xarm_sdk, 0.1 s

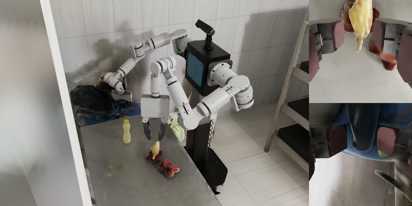R 482 -490 -131, -21 -60 -77, 90 -42 9, 30. L 498 340 160, 3 2 -100, -91 42 -1, 53. Camera 909 1477 1232, -28 -78 -56, -94 34 0
right.set_servo_cartesian([482.4, -490.3, -130.7, 173.7, 39.0, 61.1])
right.set_gripper_position(252)
left.set_servo_cartesian([497.7, 339.6, 160.3, -179.2, 1.7, -114.8])
left.set_gripper_position(440)

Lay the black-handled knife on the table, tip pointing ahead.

right.set_servo_cartesian([482.2, -490.4, -127.8, 173.8, 39.0, 61.2])
right.set_gripper_position(224)
left.set_servo_cartesian([497.8, 339.6, 160.3, -179.2, 1.7, -114.9])
left.set_gripper_position(438)
